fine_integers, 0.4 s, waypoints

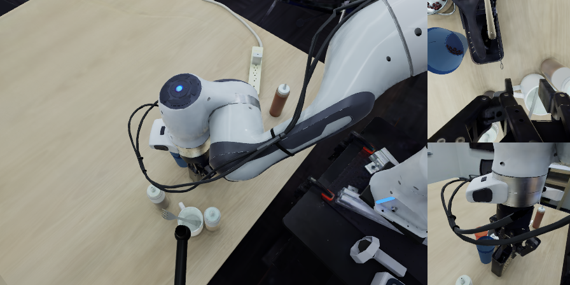R 434 431 231, -2 -4 -100, -100 9 1, 35. Camera 211 593 921, 32 -32 -89, -69 -72 0
43405,43061,23105,20896,-22920,274,3488

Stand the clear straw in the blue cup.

46562,38280,24726,22012,-19737,2856,3532
